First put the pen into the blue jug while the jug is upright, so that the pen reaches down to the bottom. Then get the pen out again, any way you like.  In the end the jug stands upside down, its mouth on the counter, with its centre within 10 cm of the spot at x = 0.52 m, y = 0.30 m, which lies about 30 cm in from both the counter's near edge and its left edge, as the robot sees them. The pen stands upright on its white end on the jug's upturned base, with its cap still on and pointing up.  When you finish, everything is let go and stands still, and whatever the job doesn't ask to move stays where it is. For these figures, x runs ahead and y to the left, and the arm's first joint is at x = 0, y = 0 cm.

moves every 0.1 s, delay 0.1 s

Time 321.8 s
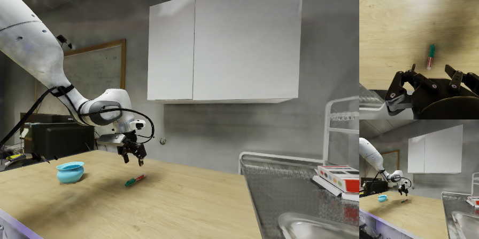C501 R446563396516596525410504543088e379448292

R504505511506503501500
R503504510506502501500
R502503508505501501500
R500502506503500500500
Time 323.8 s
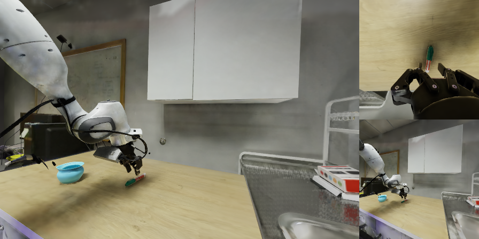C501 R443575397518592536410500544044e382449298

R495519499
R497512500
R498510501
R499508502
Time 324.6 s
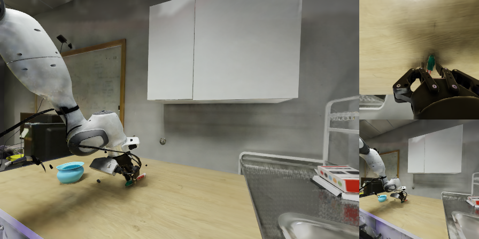C501 R443583396519591537410500544042e383451304

R499505507
R499502508
R499500508
R499499508
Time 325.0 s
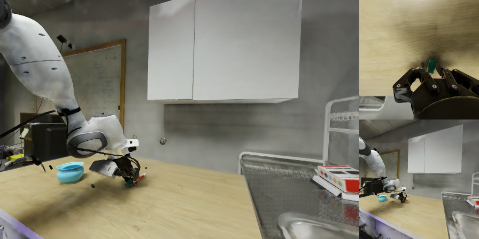C501 R443585396519591537410501544042e383451306

R499499508
R499499508
R500499507
R501500505
R502500502
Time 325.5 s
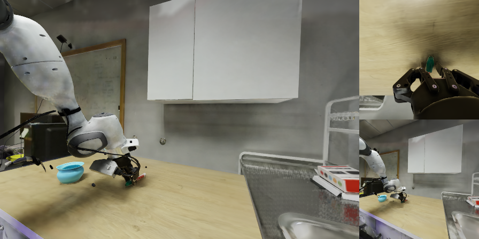C501 R442584398519591538410500544042e384451306

R502500500
hold
hold
hold
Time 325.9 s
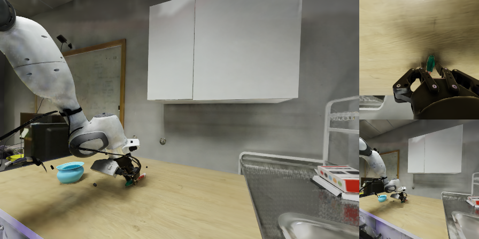C501 R443584398519591537410500544042e384451307

hold
hold
R499500499500499500460
R499500499500499500460
R499500499500499500462
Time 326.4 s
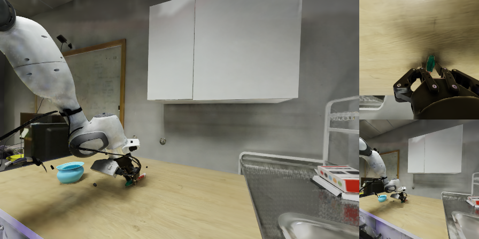C501 R443584398519591538410501544029e384451307

R500500498500500500472
R500501498500500500481
R500500498500500500481
R499500498500500500481
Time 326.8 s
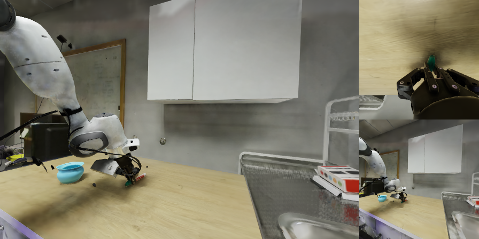C501 R443584398519591538410501543019e384451307

hold
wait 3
R496488499500502502490
R493475499500503504490
R485465499500508510490
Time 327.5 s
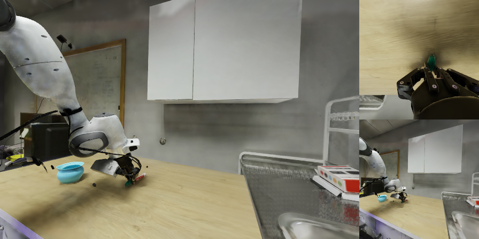C501 R443584398518591537410500544019e383451304

R477458499500512515490
R471456499499516518490
R469456500499517519490
R469458501498518520490
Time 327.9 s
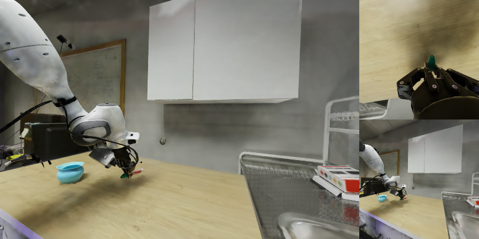C501 R436573398508593535418486555019e380449295

R469460501498519520490
R468462502498519520490
R467464503498520521490
R467468504498520522490
